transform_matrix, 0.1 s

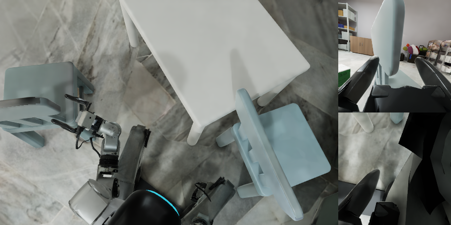R 224 -132 160, 50 8 -86, 22 -98 3, 78. L 129 426 530, -26 92 31, 96 23 12, 77. Camera 126 -2 1304, 24 18 -95, 60 -80 0
right matrix: 0.838 0.219 0.501 0.224 0.205 -0.975 0.083 -0.132 0.506 0.033 -0.862 0.160; gripper: 0.078
left matrix: -0.042 0.964 -0.261 0.129 -0.327 0.234 0.916 0.426 0.944 0.124 0.306 0.530; gripper: 0.077

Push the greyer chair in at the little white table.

left matrix: -0.055 0.886 -0.460 0.135 -0.218 0.439 0.872 0.411 0.974 0.148 0.169 0.553; gripper: 0.078
